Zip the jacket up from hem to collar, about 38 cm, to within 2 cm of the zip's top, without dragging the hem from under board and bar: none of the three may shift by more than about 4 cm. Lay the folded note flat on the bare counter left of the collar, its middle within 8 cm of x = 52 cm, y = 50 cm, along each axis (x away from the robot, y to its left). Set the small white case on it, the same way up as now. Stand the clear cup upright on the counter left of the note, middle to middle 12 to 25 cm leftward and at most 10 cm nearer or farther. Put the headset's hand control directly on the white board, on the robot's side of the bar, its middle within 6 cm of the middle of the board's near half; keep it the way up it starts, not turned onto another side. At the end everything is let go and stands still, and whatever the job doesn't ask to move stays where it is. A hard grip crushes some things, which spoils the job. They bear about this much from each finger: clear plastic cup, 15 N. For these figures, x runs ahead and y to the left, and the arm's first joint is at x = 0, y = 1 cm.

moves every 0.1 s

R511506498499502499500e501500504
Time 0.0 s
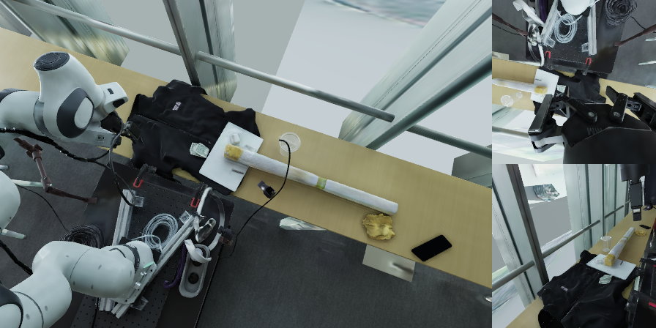C574 R400706329501599485401503515088e386607225

R541523489495507497500e503498513
R581548472490514494500e507497527
R618572448485520492500e515497541
R594561457488517494500e514498536
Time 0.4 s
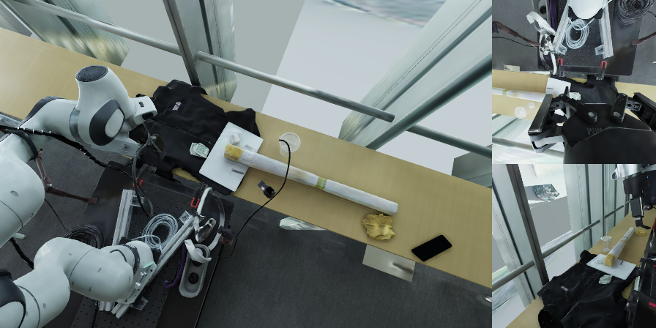C574 R422718320504597475404511527088e388607230

R596570435485519495500e523499541
R592575411482519496500e531502541
R568556428487514497500e525502529
R561561411486515499500e532504528
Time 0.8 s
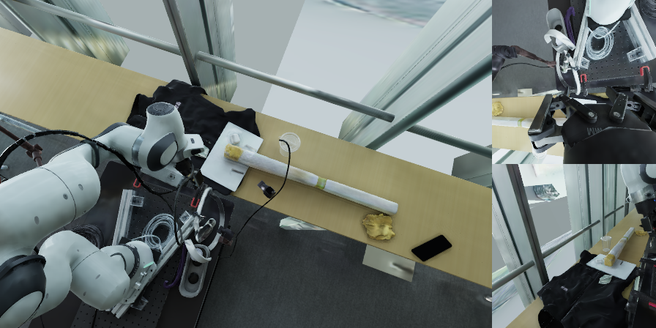C574 R446736299501592460410519540088e395607240

R547557404486514501500e536506524
R536554402487513502500e536507519
R523542422490511502500e530506514
R511525456495506501500e518504509
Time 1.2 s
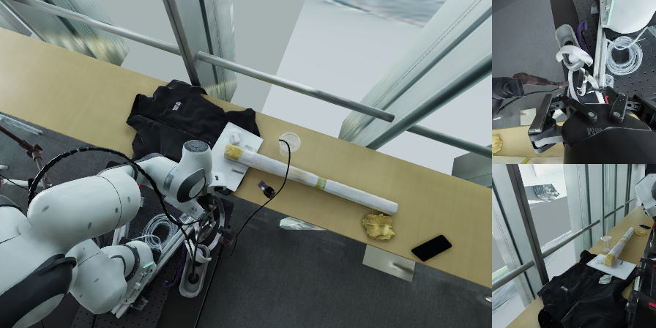C574 R458753268491584447416522549088e406608246

R505511484498503499500
R503502498
R503499501
R504498501
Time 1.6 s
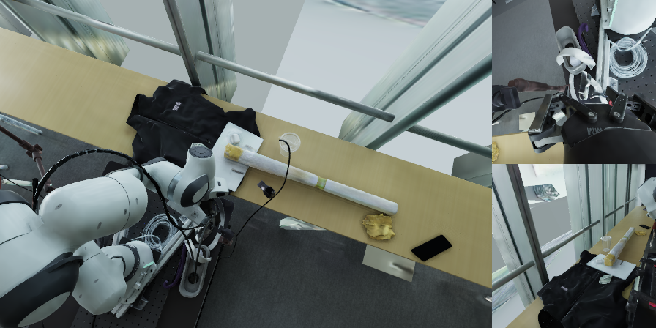C574 R458755265489584446416521550088e408609247

R504498501
R503498501
R502498500
R502498500
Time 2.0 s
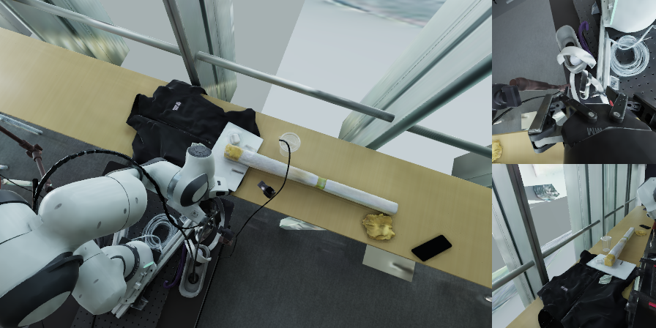C574 R459755266491584446417523550088e408609247

R501498499
hold
hold
hold
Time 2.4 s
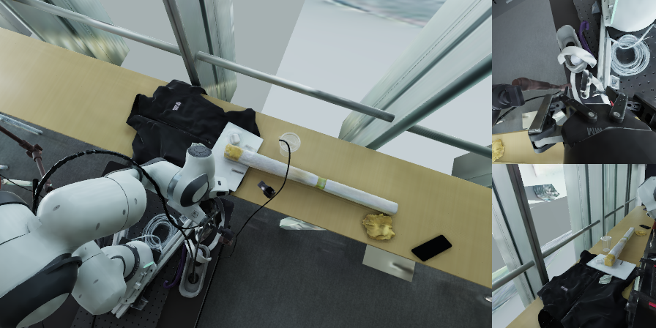C574 R459755266491584447417524551088e407609247

hold
hold
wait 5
R500508497496506501460
R499516493492512501460
